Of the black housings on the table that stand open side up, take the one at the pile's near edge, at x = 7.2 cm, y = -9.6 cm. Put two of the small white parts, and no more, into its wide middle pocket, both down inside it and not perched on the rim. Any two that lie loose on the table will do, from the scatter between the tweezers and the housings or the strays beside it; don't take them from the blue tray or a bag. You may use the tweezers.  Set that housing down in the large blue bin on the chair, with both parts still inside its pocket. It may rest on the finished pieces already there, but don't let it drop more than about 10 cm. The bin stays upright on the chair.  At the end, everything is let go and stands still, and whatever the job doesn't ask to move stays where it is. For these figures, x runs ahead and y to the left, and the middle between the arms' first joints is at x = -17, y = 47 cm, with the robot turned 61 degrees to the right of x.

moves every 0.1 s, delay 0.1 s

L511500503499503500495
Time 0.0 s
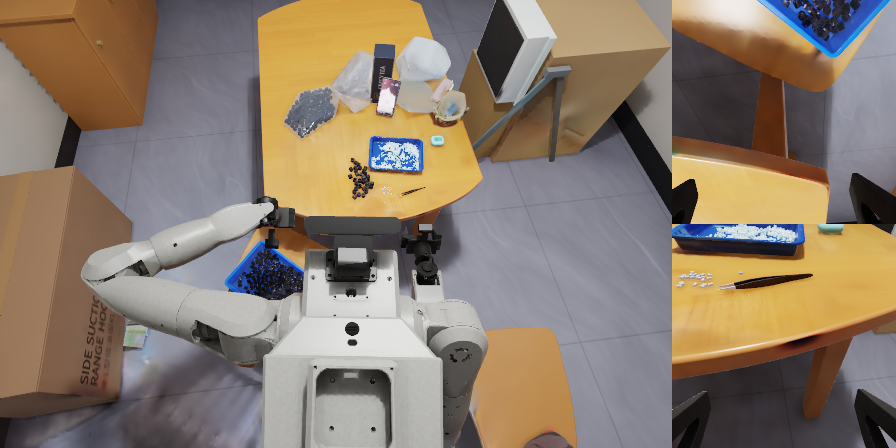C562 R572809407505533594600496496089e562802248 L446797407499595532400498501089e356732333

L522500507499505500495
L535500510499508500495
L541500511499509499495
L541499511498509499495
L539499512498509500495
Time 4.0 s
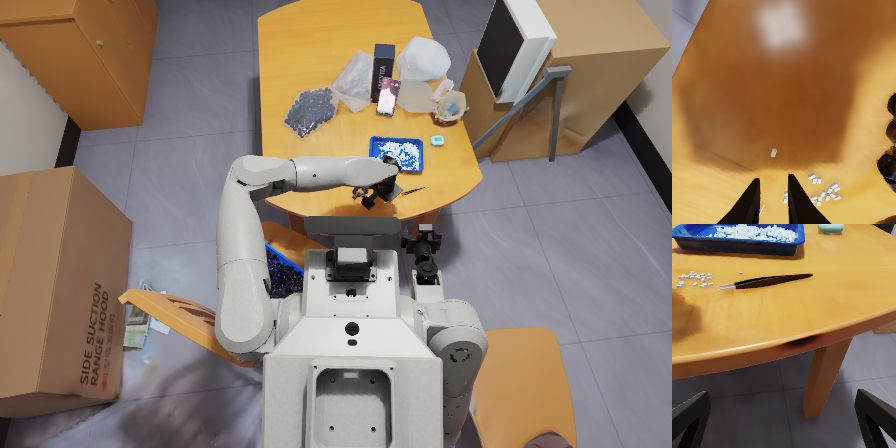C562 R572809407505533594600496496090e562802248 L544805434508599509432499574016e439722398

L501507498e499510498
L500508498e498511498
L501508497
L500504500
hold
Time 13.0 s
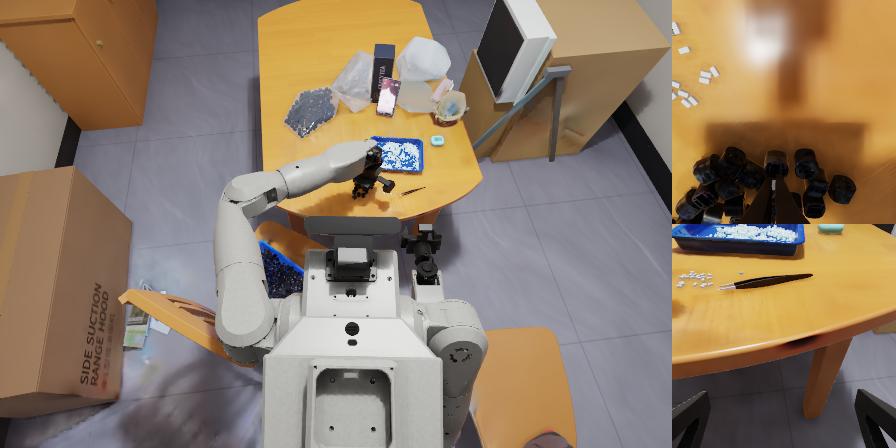C562 R572809407505533594600496496090e562802248 L526806446500600500440500420003e433740393

L501504499
L500502499
hold
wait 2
L500501500500500501509
L500501500500500501509
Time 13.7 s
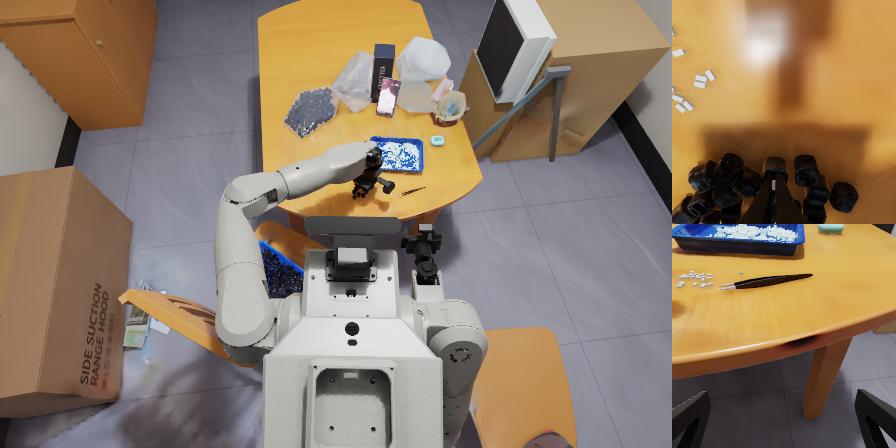C562 R572809407505533594600496496090e562802248 L526807446500600500440500420003e433740392

L501500500500500500507
hold
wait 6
L504491501
L508482501500498500500
L523485504500491500500
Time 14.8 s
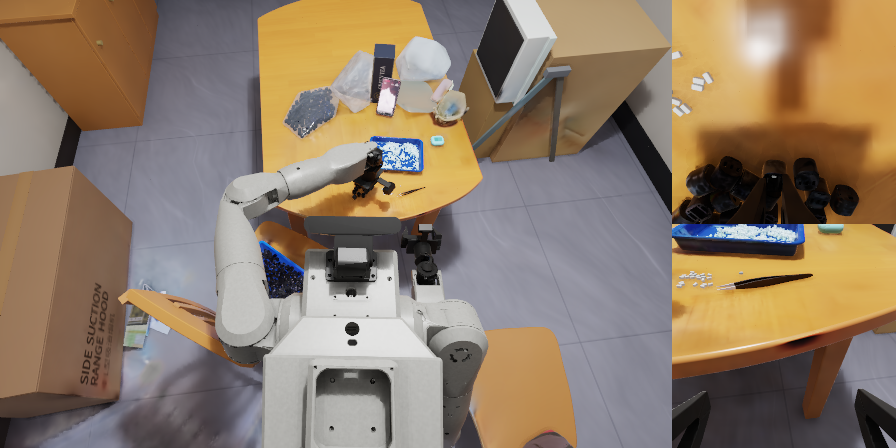C562 R572809407505533594600496496090e562802248 L527807445500600499440499420010e434740393

L536490508501485500500
L532495506501490499500
L533498502500491499500
L533499505499486500500
L525500507500487500500
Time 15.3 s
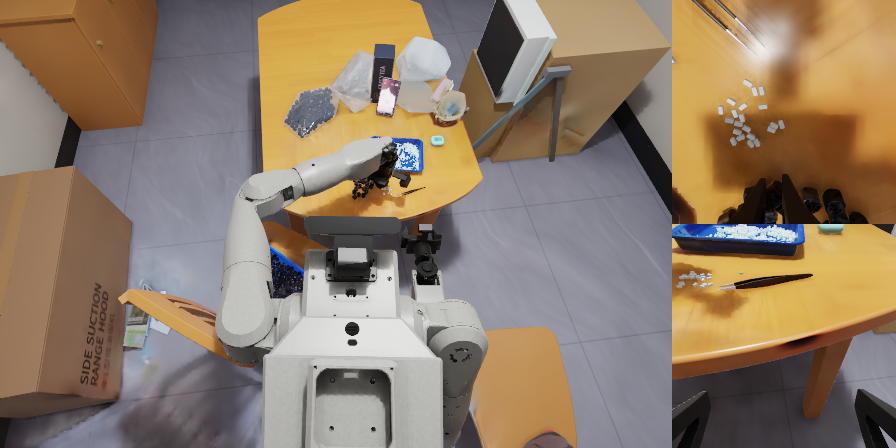C562 R572809407505533594600496496090e562802248 L539804448500600500458499409010e446740394

L532499503500489500500
L535499503500487500500e536497500
L529500504500489500500
L527499502500491499500
L523501502500491500500
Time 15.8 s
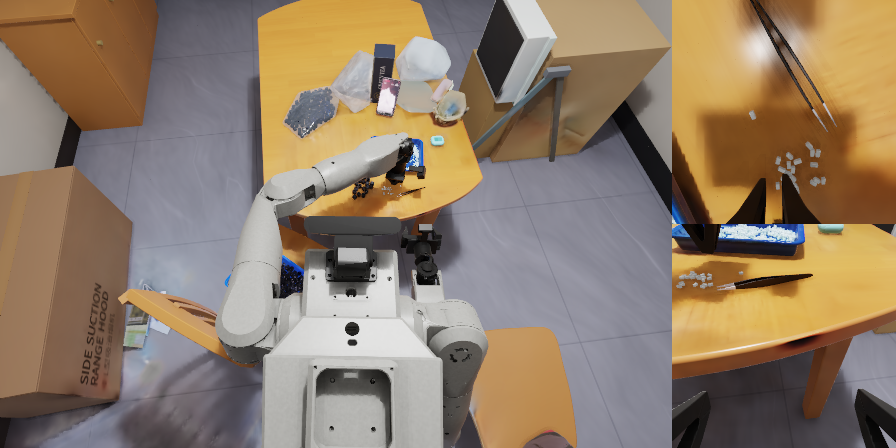C562 R572809407505533594600496496090e562802248 L553804451500600500478500402010e461740394

L520501504500491500500
L515499502500495500500
L512503500500497500500
L507508500
L505510501
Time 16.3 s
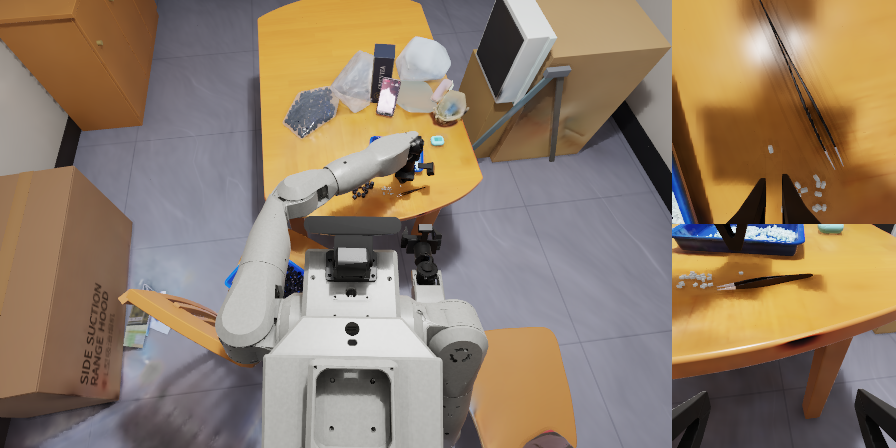C562 R572809407505533594600496496090e562802248 L560803452499600500488500401010e470739393

L504508499
L503507499
L502507499
L502506499
L501507498
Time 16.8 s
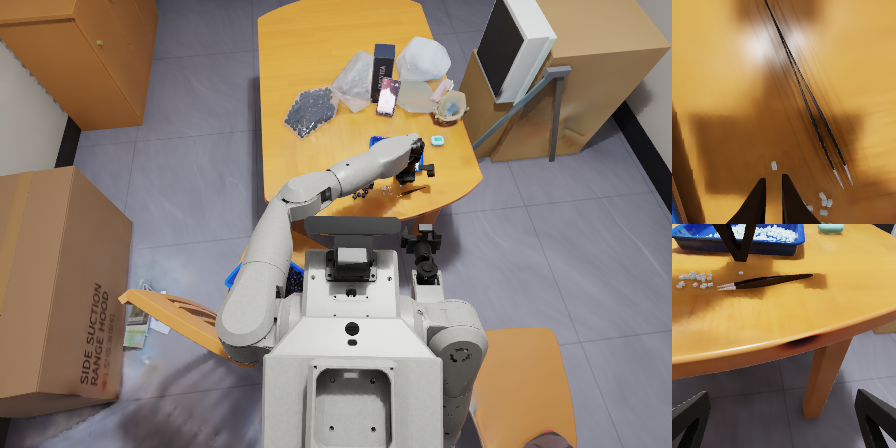C562 R572809407505533594600496496090e562802248 L560807453499600500490500401010e472741392

L502506498
L502504499
L502502499
L502501499
hold
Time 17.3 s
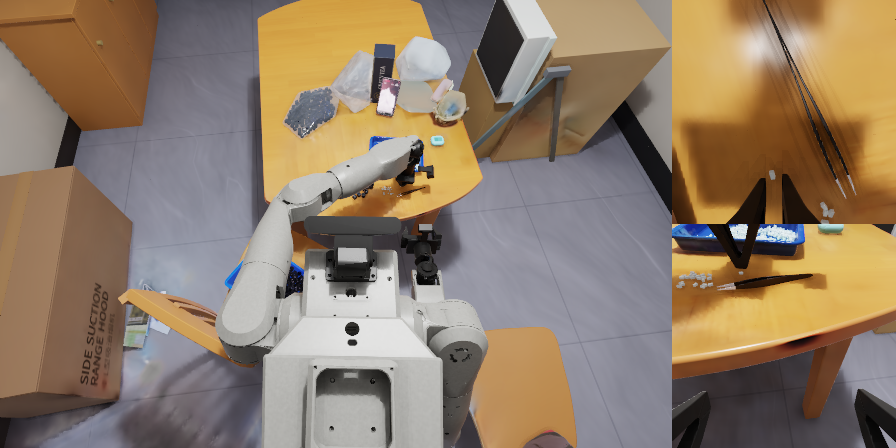C562 R572809407505533594600496496090e562802248 L560809453499600500490500401010e473742391

hold
L501504500
L500508501
L500509500
L500508499
L500504499
L500502500
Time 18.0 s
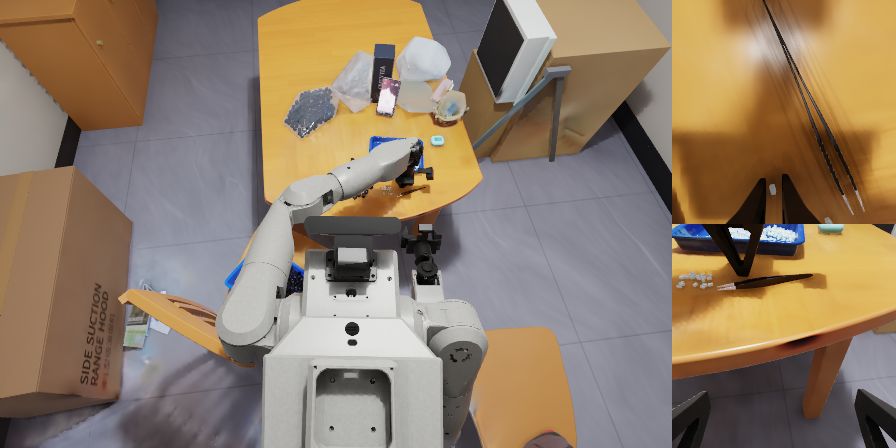C562 R572809407505533594600496496090e562802248 L561812453499600500489500401010e474744390

L501501500500499500495
L500501500500499500495
L500501499500500500495
hold
hold
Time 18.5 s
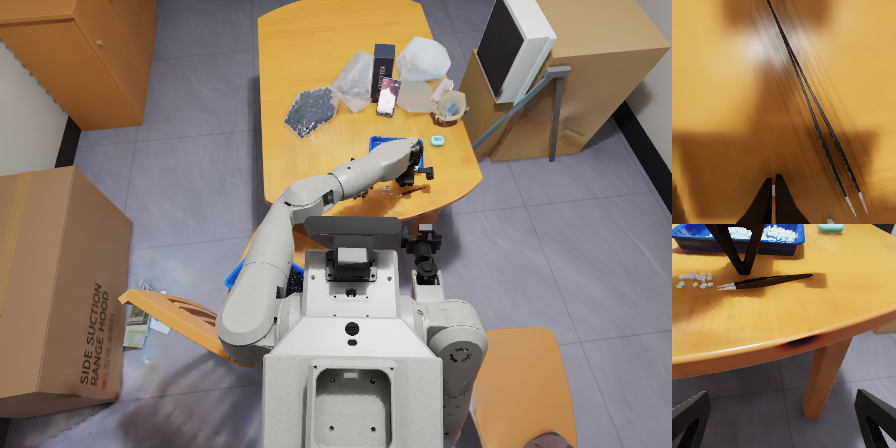C562 R572809407505533594600496496089e562802248 L561812453499600500490500401003e474744390

hold
L499498500500500500508
L500494500
L500488500
L499482502
L498486503
L497491505
L498495504
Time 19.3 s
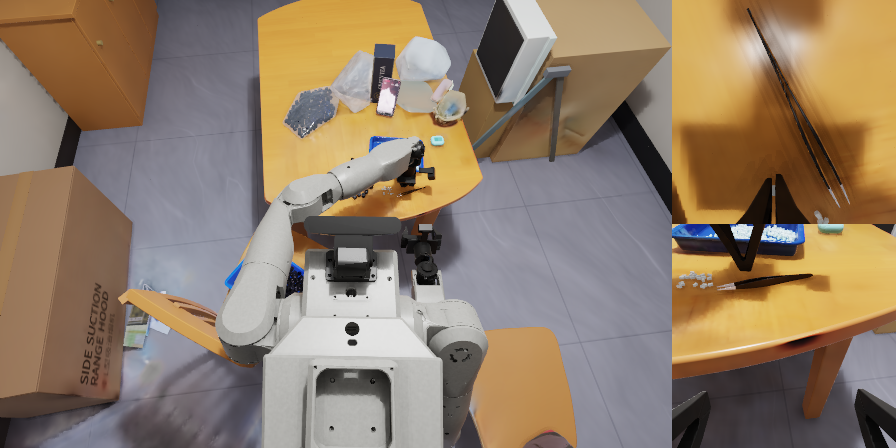C562 R572809407505533594600496496089e562802248 L561809452500600499489499401003e473743391

L498497503
L499497503
L499497502
L499498502
L499498502
L499499501
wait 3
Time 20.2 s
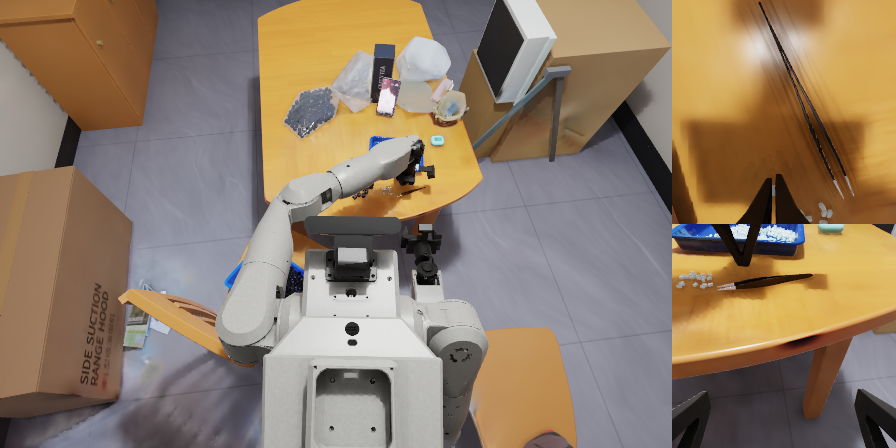C562 R572809407505533594600496496089e562802248 L561808452499600500489500401003e472742391

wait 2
L498491498
L495482497
L486481497500507500500
L478485499501514500500
L471494498500518500500
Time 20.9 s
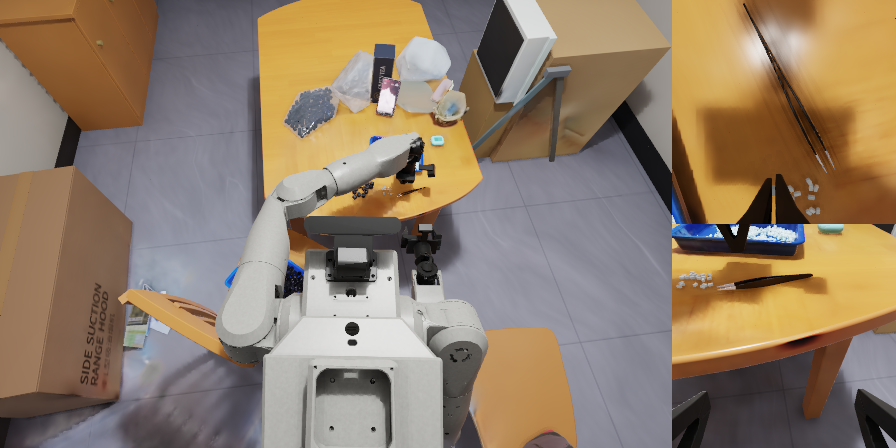C562 R572809407505533594600496496089e562802248 L559802450500600500483500401003e468740393

L468500497500518500500
L469502496500518500500
L470502495500518501500
L471502495500518501500
L471499496500519500500
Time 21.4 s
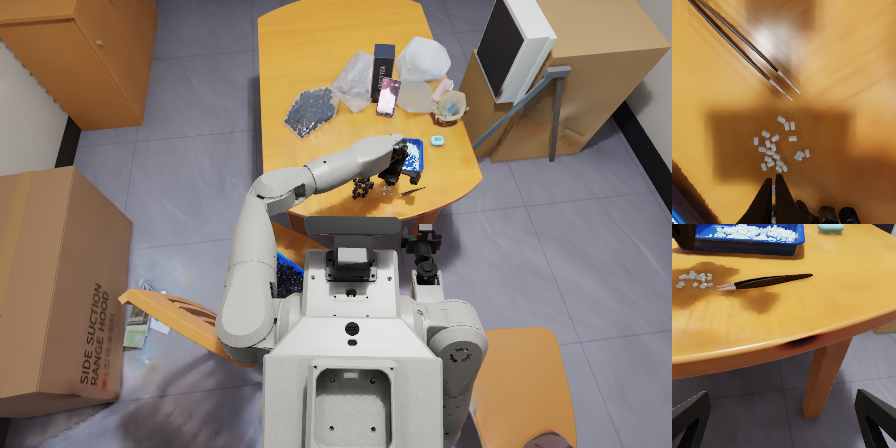C562 R572809407505533594600496496089e562802248 L546802448500600499453500412003e452738395

L471498496500519500500
L470500497500518501500
L472501497500517501500
L476500496500515500500
L481500497500511500500
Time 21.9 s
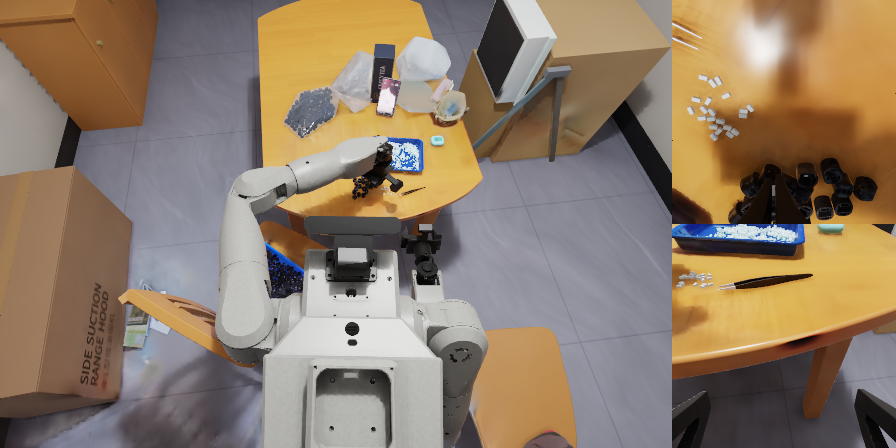C562 R572809407505533594600496496089e562802248 L533802446500600499428499431003e439736395

L485503498500507500500
L489506499501505500500
L492507498500505500500
L495506498500504500500
L497507499
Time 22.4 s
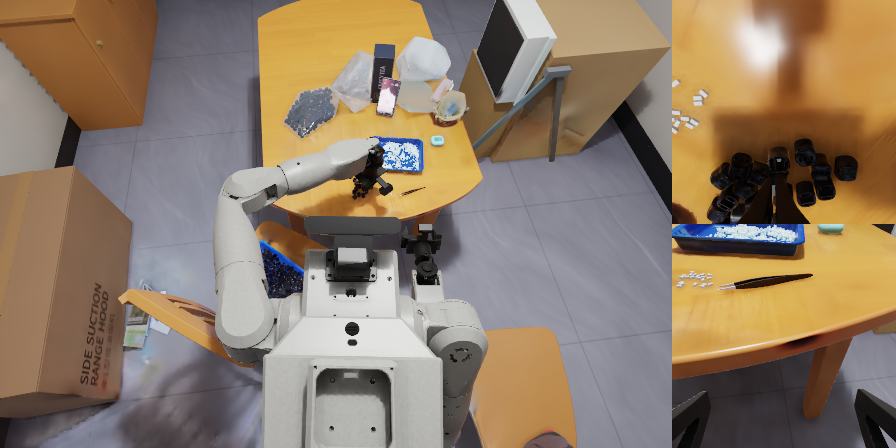C562 R572809407505533594600496496089e562802248 L527803445500600499420500439003e433735394

L499508499
L500507499
L500506500e502509498
L500508499e503510497
L501508497
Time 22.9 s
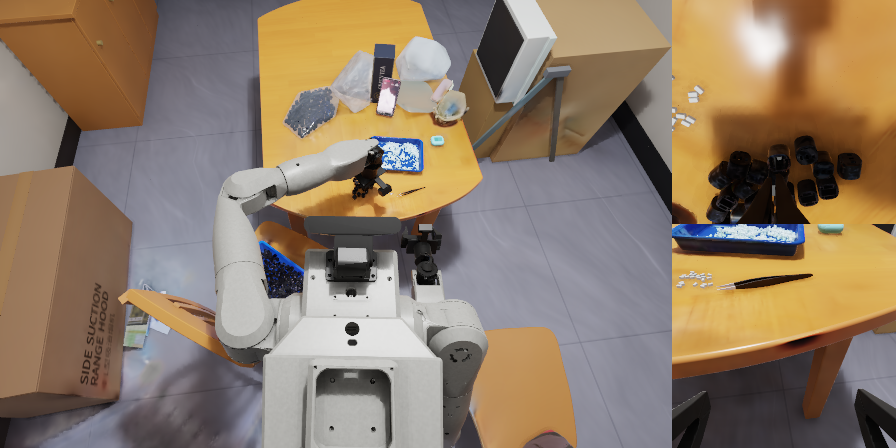C562 R572809407505533594600496496089e562802248 L527804446500600501420501441003e432736394

L501505498
L501502499
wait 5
L500504499
L500506499
L499508499
L500508498499500501500
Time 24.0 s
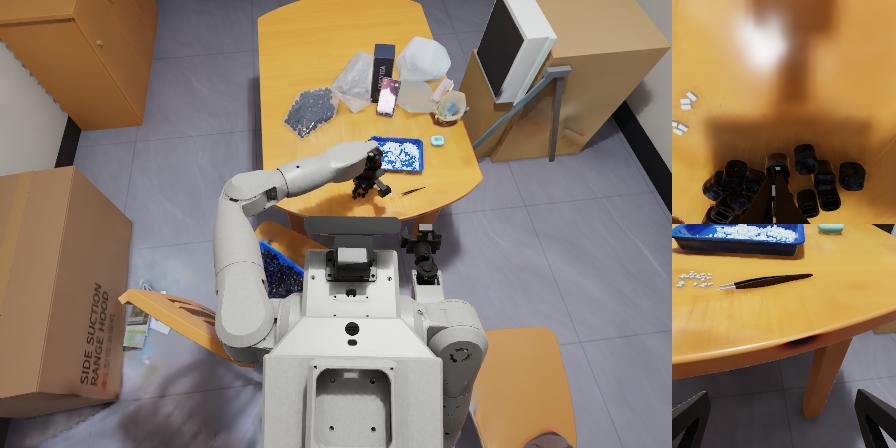C562 R572809407505533594600496496089e562802248 L527806446500600500420500441003e433738393

L501505499
L502501499
L502499499
hold
hold
L501500500500500500514
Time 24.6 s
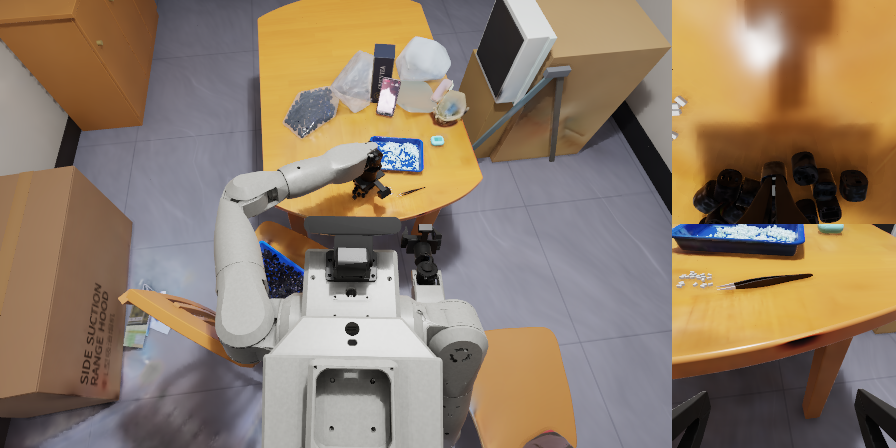C562 R572809407505533594600496496089e562802248 L526808446500600499420499440003e433739393

L501499500500500500509
L501499500500500500505
hold
hold
hold
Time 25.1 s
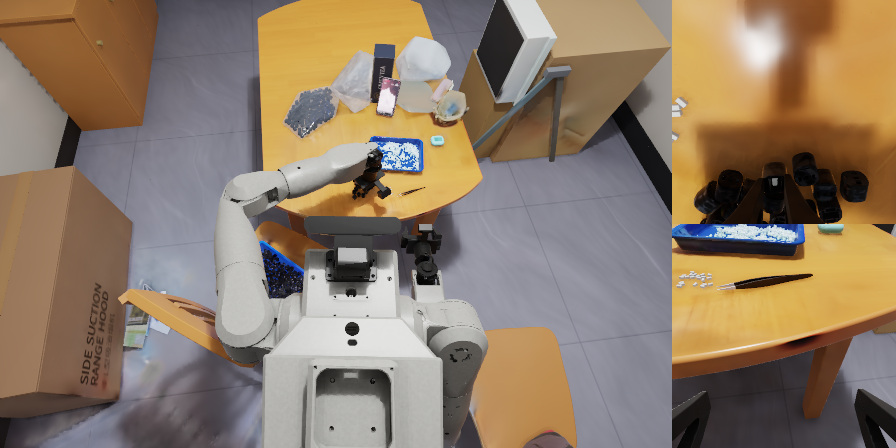C562 R572809407505533594600496496089e562802248 L527808445500600499420499440012e433739393

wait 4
L502498498500496500500
L505495496501492500500
L506496495501491500508
L508497493500492499508
L505498495500495499506
L503504496
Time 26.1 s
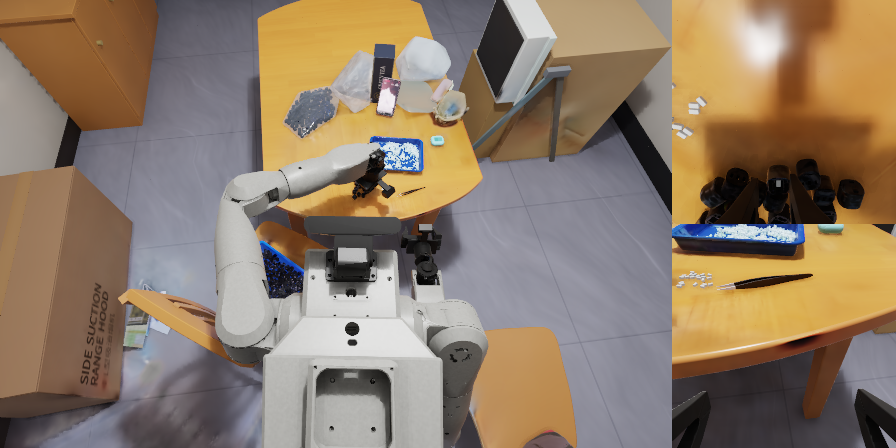C562 R572809407505533594600496496089e562802248 L528806444500600501427500431018e434739393

L501508497499499500500
L501507498
L501507498
L500508499
L499506500
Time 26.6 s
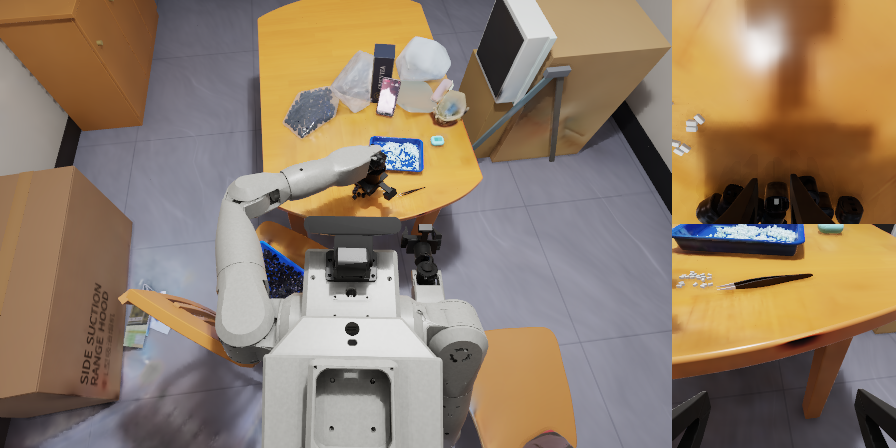C562 R572809407505533594600496496089e562802248 L529808443500600500428500431019e434740393

L499504500
L500502500
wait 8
L499499502
L497498503
L496497505
L496496506
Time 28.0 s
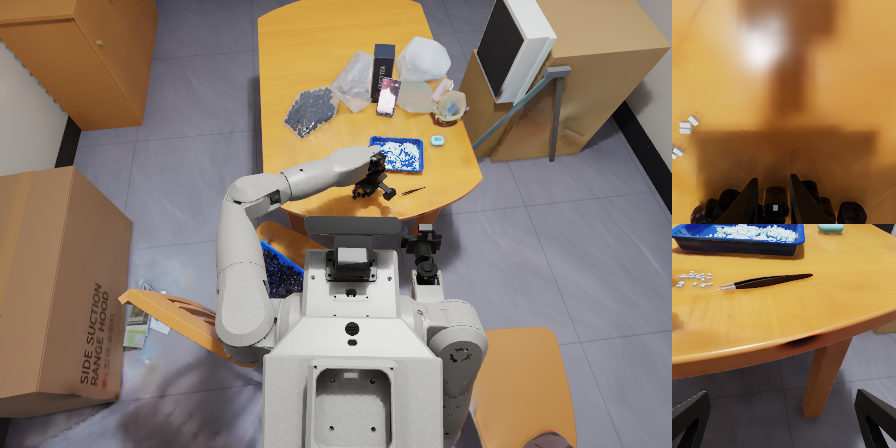C562 R572809407505533594600496496089e562802248 L529810443500600499428499430019e435741393

L495497506
L495497506
L495498505
L494498505
L495498504
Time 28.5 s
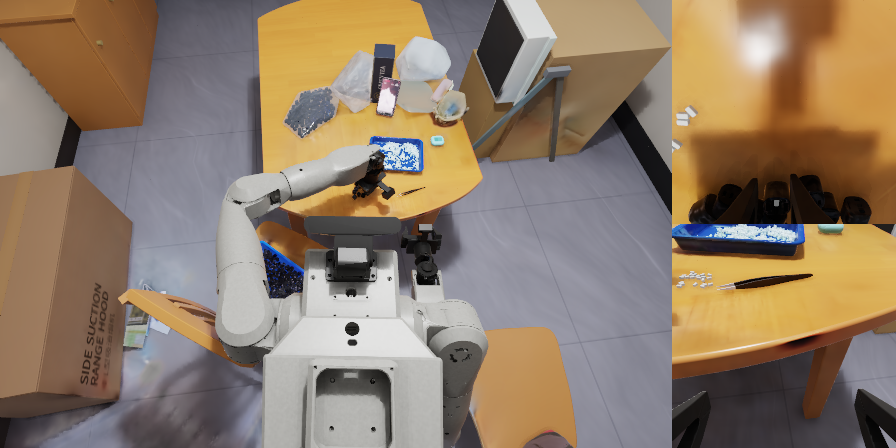C562 R572809407505533594600496496089e562802248 L528810444500600499428499431019e435741393

L496498503
L497498502
L497498502
L497498502500499500495
L498499501500499500495
L499499501500500500492
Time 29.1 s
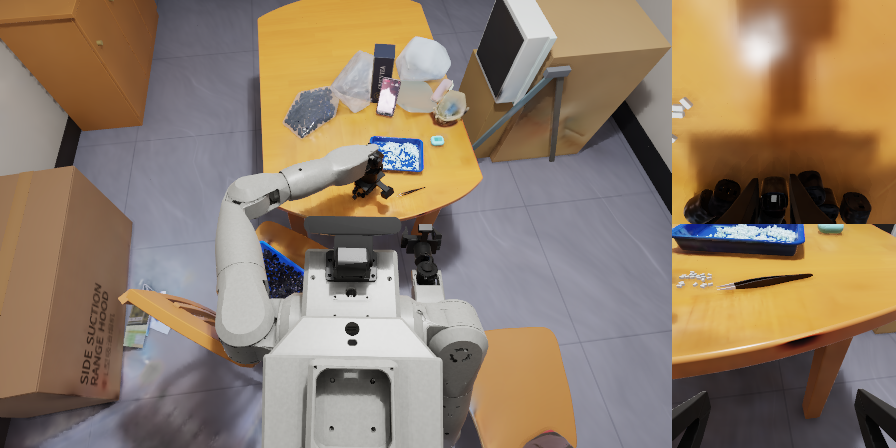C562 R572809407505533594600496496089e562802248 L527810445500600499428499430016e434741393

L500499500501500500494
L500499500501500500495
L499500500500500500495
L499501500500500500506
hold
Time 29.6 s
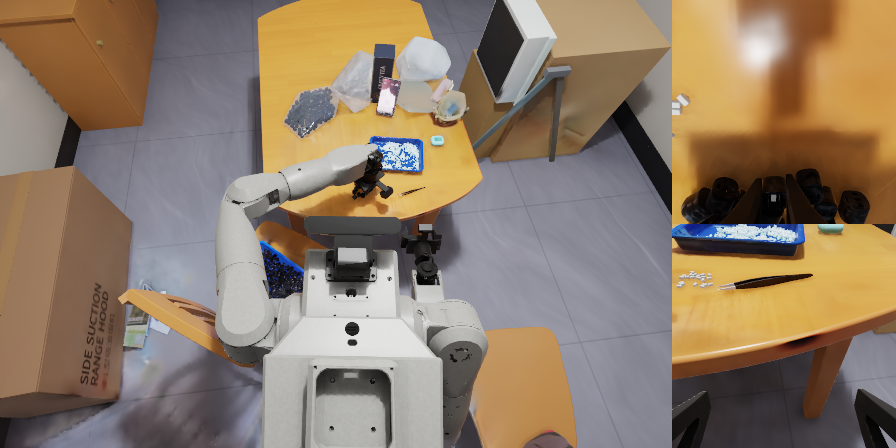C562 R572809407505533594600496496089e562802248 L527810445500600499428499430014e434741392

hold
hold
L500490499
L500480497
L491476489500501500500
L483476481499502501500
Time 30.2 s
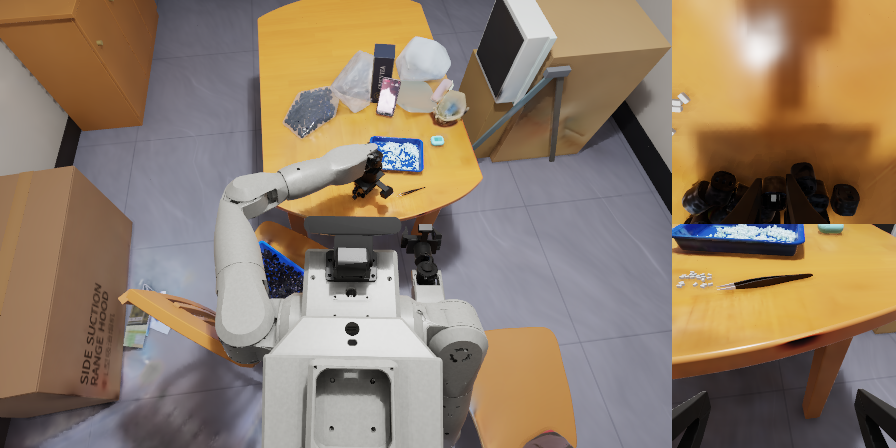C562 R572809407505533594600496496089e562802248 L526807444500600499428499431014e432740392

L479484481
L477493481499501501500
L475497476499503501500
L472499472498504502500
L481500482498502502500
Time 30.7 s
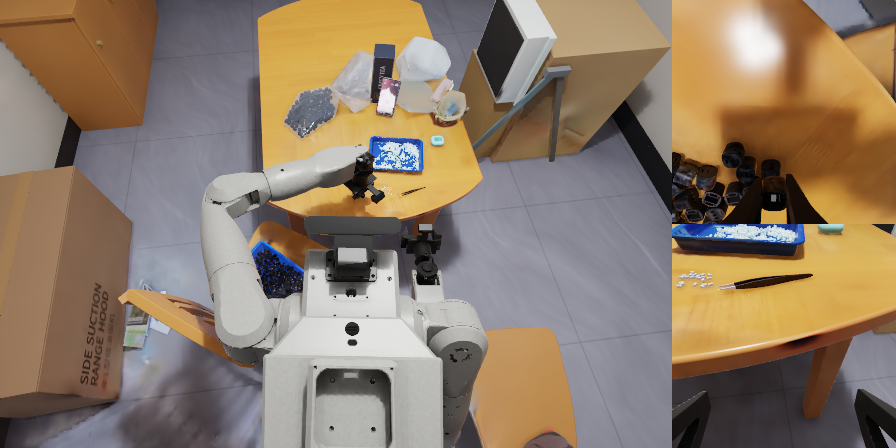C562 R572809407505533594600496496089e562802248 L517801434498600497425497434014e420736390

L482499484499501501500
L479498479499502501500
L474498472498504502500
L479500483e480492493
L481499484499502501500
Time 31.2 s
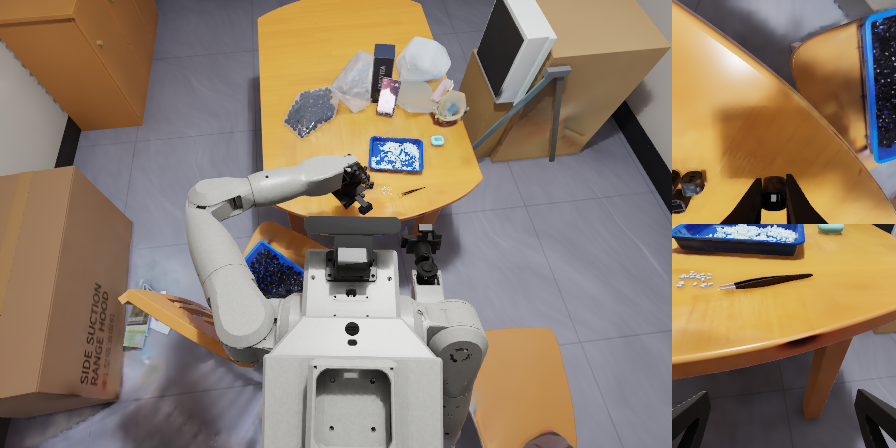C562 R572809407505533594600496496089e562802248 L506801423495600494422493437014e408735386

L479496479499503501500
L475496472498503501500
L481498484
L480500483499502502500
L479499478499503501500
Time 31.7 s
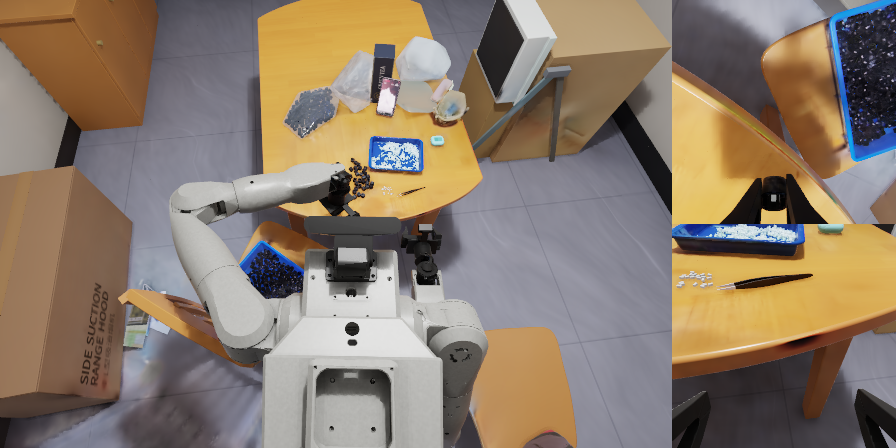C562 R572809407505533594600496496089e562802248 L496800414493599492421490440014e398733382

L475498471498504501500
L480499483
L480500483499502502500
L479500478499503502500
L475500471498504502500
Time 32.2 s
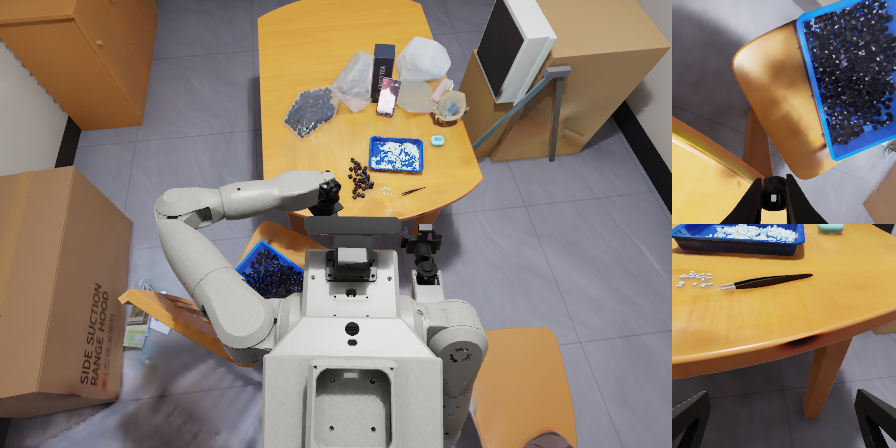C562 R572809407505533594600496496089e562802248 L486800404491599491418487444014e389731376

L481501482
L481504484498502501500
L480507479498504501500e482507481
L474510472498504502500e478509475
L481510480
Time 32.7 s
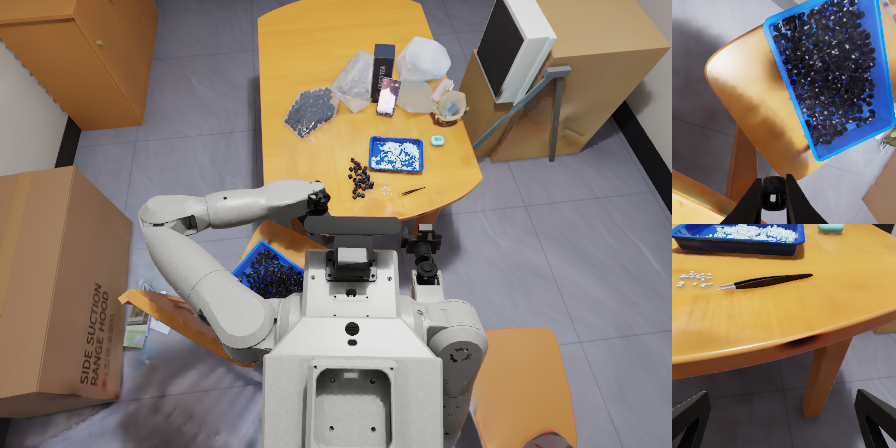C562 R572809407505533594600496496089e562802248 L476800395488599490416485448014e381731369

L483515480497502501500
L484519480498503501500
L480523477498504501500
L485517483497502501500e490513482
L489520486497502501500e494518484
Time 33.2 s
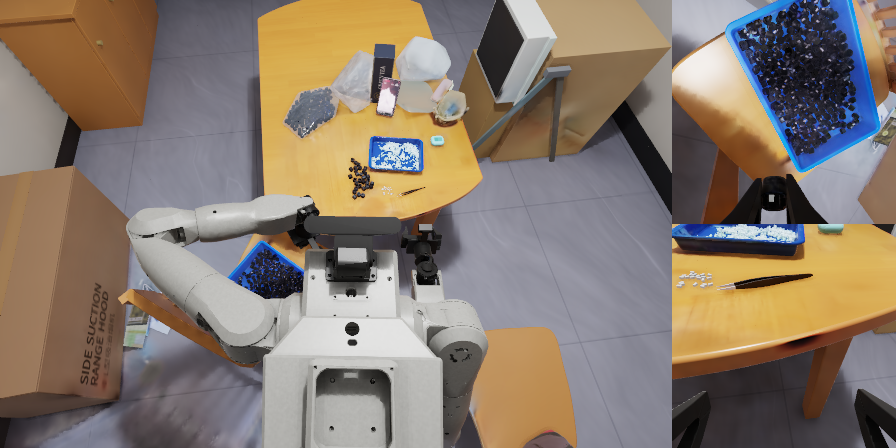C562 R572809407505533594600496496089e562802248 L466808386485598487414481452014e374734361

L490527487498503501500
L487536481496503502500
L491525486496502501500
L494524493498502501500e501518490
L496530496498503501500e503523490
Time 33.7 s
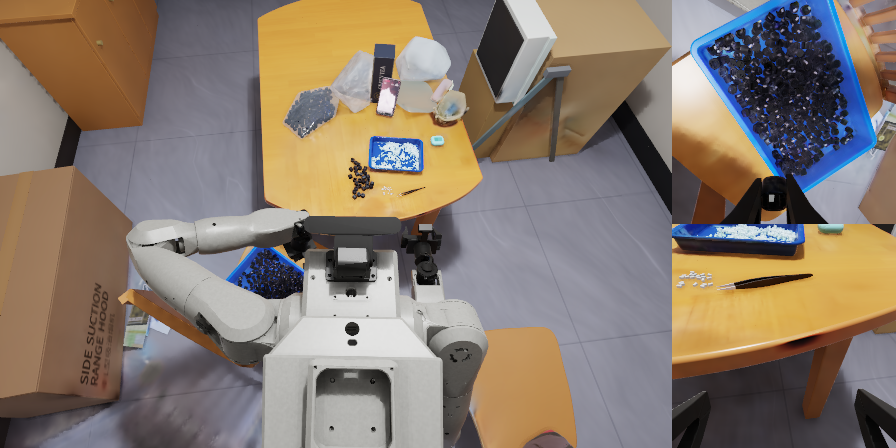C562 R572809407505533594600496496089e562802248 L462820380482597484413477457014e372740355

L495539494497503501500
L496531488496502501500
L500528490497502501500
L502530497498503501500e509522495
L502537500498504501500e512527495
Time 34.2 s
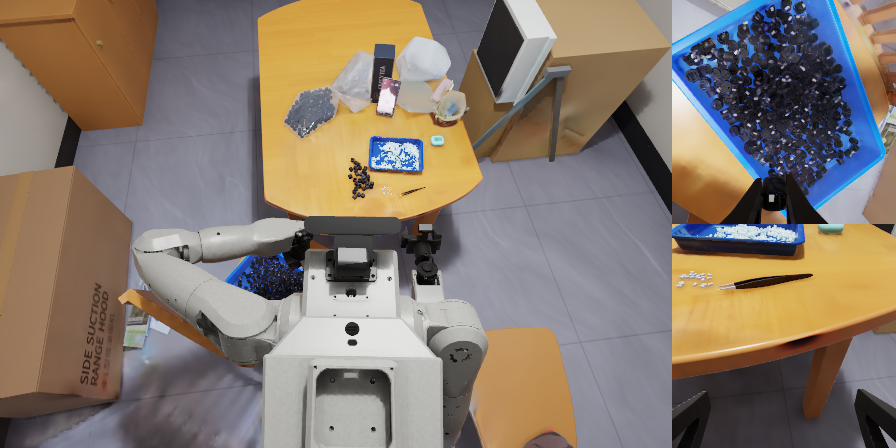C562 R572809407505533594600496496089e562802248 L458833378480596482412474461014e373748351

L502528494497503501500
L500532486495503501500
L501532493497503500500
L501536498498503501500e512523495
L501534498498503501500e512525493
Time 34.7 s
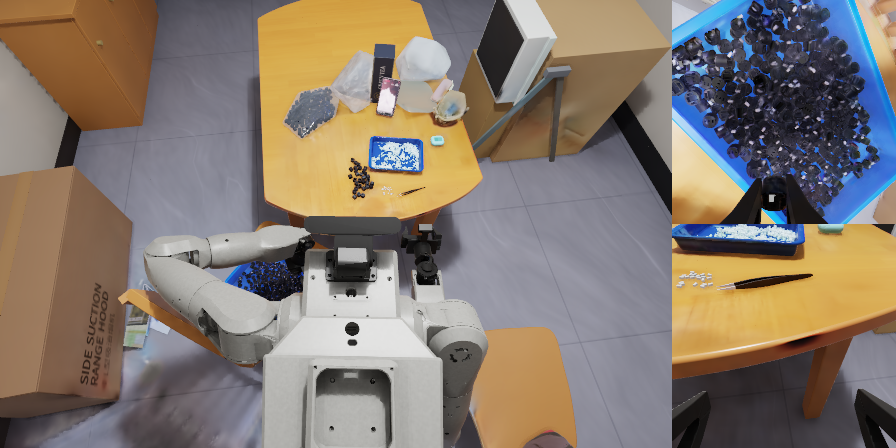C562 R572809407505533594600496496089e562802248 L457848378477595480411472466014e377756350

L503532492497503500500
L502528489496503501500
L503518495
L504514499e507513495
L503512500e505513492
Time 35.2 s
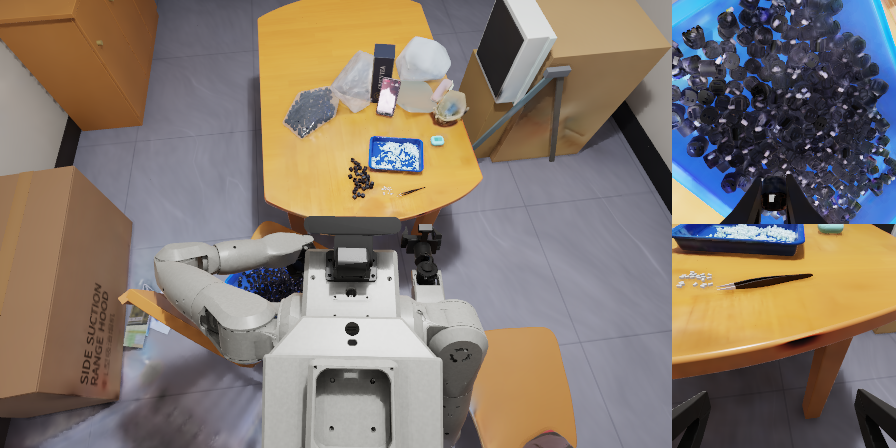C562 R572809407505533594600496496089e562802248 L457860376475594478410469470014e381763348

L503512500
L502513493
L503511494
L504506498
L504506499
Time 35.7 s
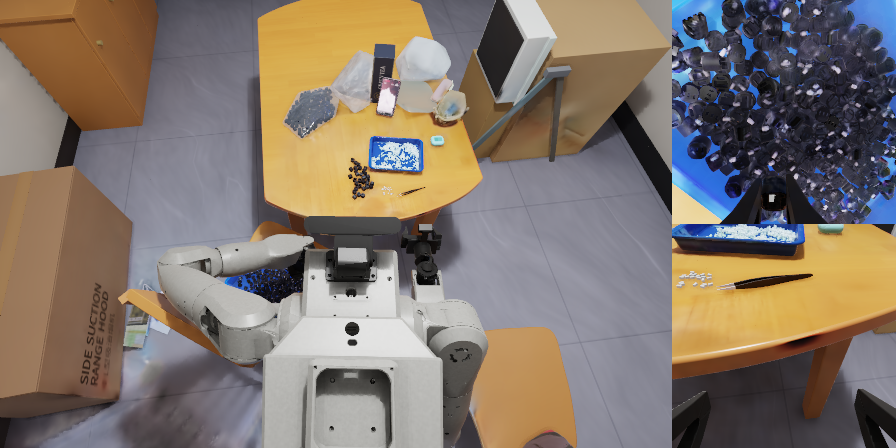C562 R572809407505533594600496496089e562802248 L457864377475594478410469469014e382767346

L503508499
L503508498e504508495
L503505497e503507495
L504503495
L504501498
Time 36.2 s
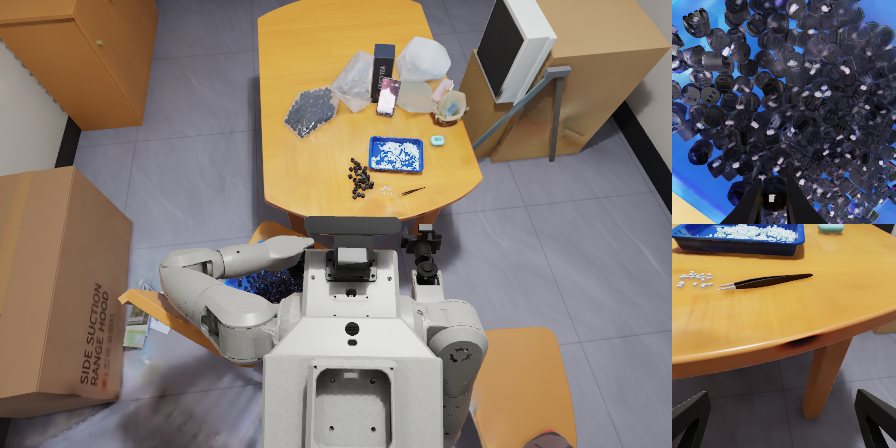C562 R572809407505533594600496496089e562802248 L457866377476595478410470469014e383768345

L503500499
L503500500
hold
hold
hold
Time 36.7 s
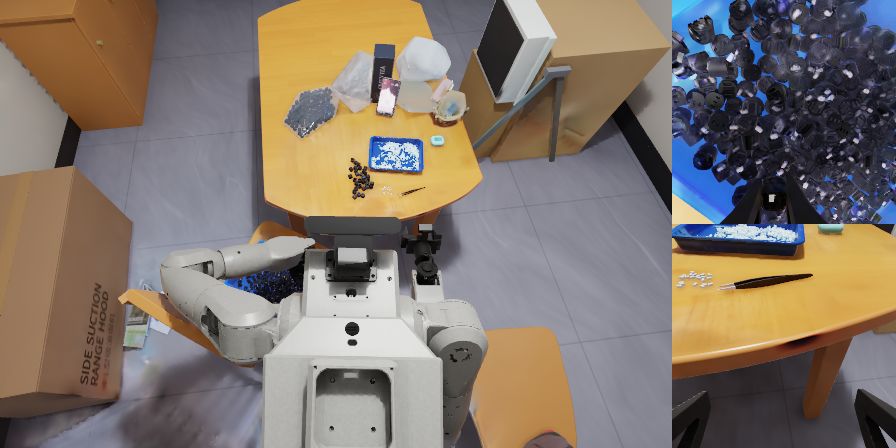C562 R572809407505533594600496496089e562802248 L458867376476595478410470470014e383769345

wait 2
L499507500
L499514500
L500518500
L501518496
L502515495
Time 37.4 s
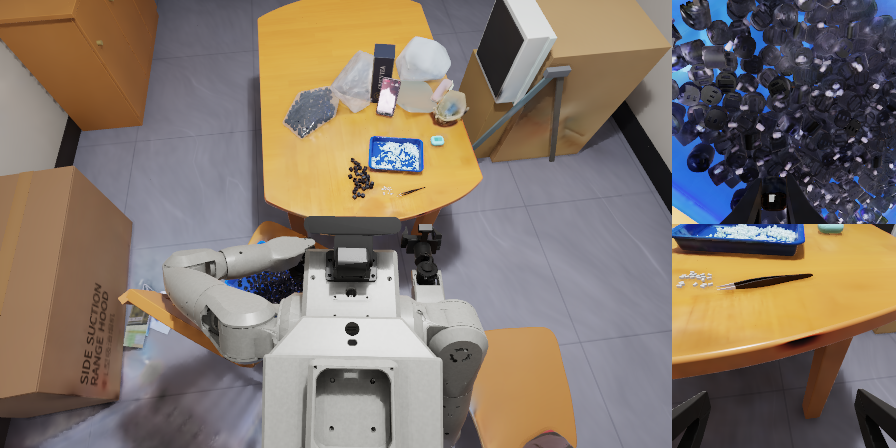C562 R572809407505533594600496496089e562802248 L457871378475594479410469469014e385770345

L501511498
L501509499
L501507499e503507494
L500507498e503508493
L501508495
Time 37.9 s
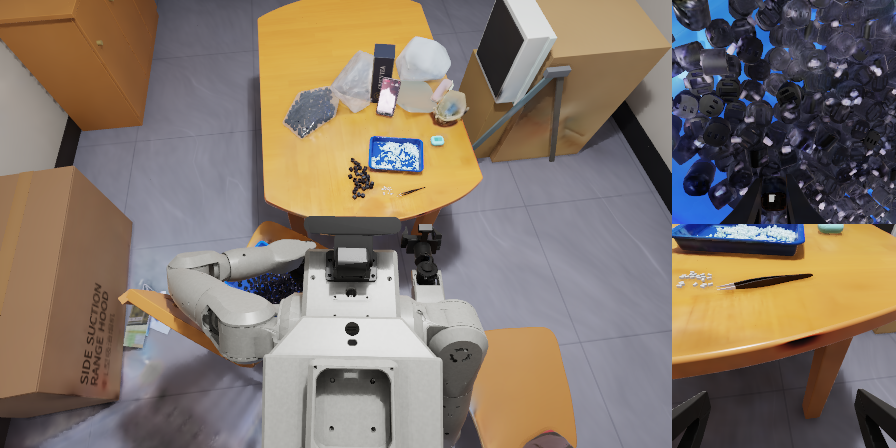C562 R572809407505533594600496496089e562802248 L458875377475595479410470470014e387773344

L500507497
L500506499
L500504500
L501502499
hold
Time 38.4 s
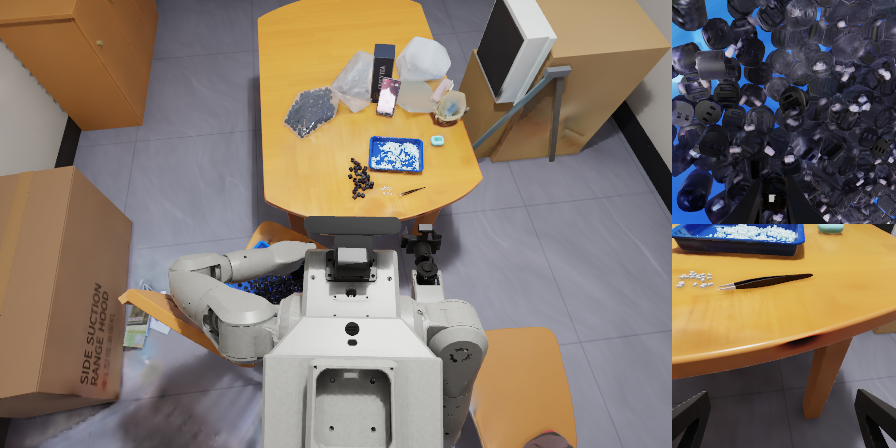C562 R572809407505533594600496496089e562802248 L457878377475594478410469470014e387774343

hold
L501501499500500500514
L501501499500500500514
L501501500500500500510
hold
